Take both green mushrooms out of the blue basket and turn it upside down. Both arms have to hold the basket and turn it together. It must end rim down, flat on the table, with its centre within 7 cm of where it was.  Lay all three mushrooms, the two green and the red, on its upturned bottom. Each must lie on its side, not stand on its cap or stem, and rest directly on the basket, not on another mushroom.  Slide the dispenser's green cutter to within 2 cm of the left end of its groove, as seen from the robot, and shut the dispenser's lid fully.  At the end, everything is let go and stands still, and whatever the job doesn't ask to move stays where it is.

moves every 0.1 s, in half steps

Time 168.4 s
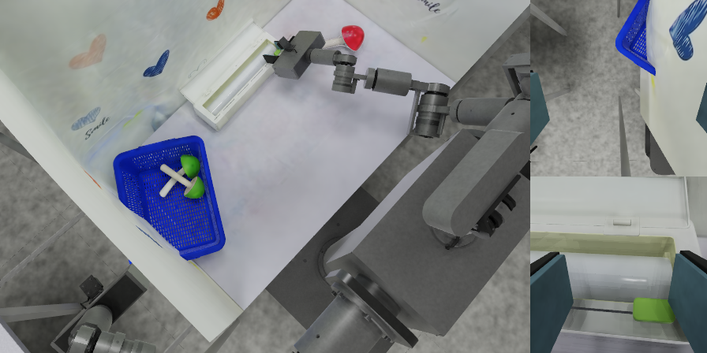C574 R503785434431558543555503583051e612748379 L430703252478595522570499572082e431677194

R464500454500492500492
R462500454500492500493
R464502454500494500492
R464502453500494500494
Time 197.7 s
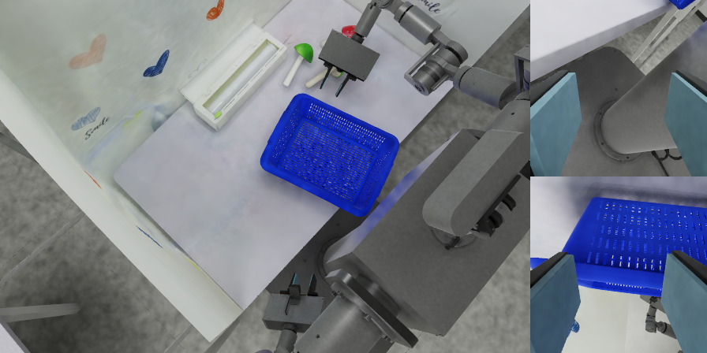C574 R547779397459562433589513457044e620737402 L530800263529554579591459495046e558734176

R525504469446540456500 L525472622518492468500
R526504469447538453500 L520464625518490462500
R528504472445536452500 L519458622517490453500e459546542
R528504476448532451500e523508496 L514458612513492447500e443548532
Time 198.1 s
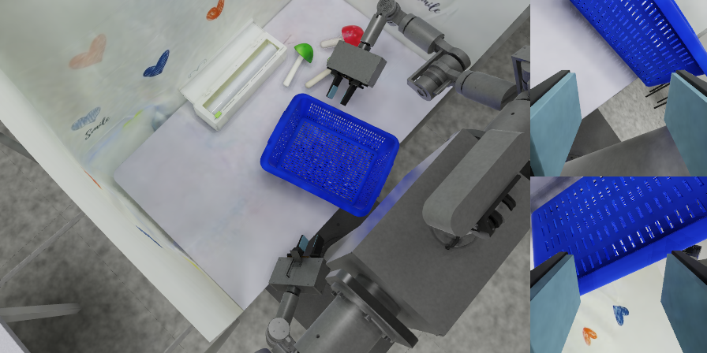C574 R553779390456544422564455438044e624741399 L535791292537530588571430494046e550745188

R530504477449530447500e525508496 L515462597508496443500
R534506478448528444500 L503468584503496439500
R533506480448526444500 L495470575502496439500e443536539
R530504483453524448500 L488474562497498445500e436532523
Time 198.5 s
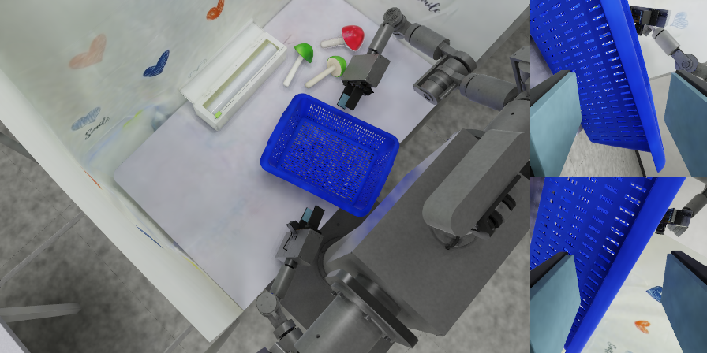C574 R560780385455531416523414455044e629743397 L536784310543509590531405494046e540753198

R527504484458520452500 L488484545492502452500
R524504488466514460500 L485488535495500462500
R518502492475510469500 L486492527496500471500e456516509
R510502495484508481500 L489494519495500479500e455512496
